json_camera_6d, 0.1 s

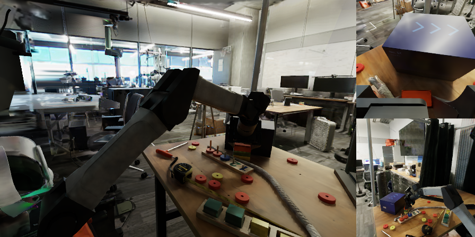R 254 113 699, 22 39 89, 96 9 -28, 60. Camera 316, 1 -98 -22
{"arm": {"position": [0.254, 0.113, 0.699], "rotation": [0.186, -0.917, 0.352, 0.957, 0.088, -0.277], "gripper": 0.060}}

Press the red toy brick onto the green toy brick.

{"arm": {"position": [0.257, 0.117, 0.702], "rotation": [0.185, -0.920, 0.345, 0.957, 0.088, -0.278], "gripper": 0.020}}
